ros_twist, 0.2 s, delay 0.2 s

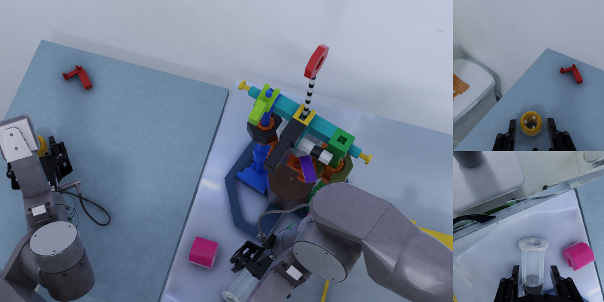R 351 8 37, -5 31 -95, 36 89 27, 43. L 445 373 39, 70 52 -50, 59 -81 0, 43. Camera 104 -29 1031, 39 12 -91, 29 -96 0

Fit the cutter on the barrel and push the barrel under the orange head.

right_twist: {linear: {x: 0.002, y: 0.001, z: 0.002}, angular: {x: 0.00, y: 0.00, z: 0.00}}
right_gripper: {position: 0.044}
left_twist: {linear: {x: 0.000, y: -0.006, z: 0.000}, angular: {x: 0.00, y: 0.00, z: 0.00}}
left_gripper: {position: 0.044}
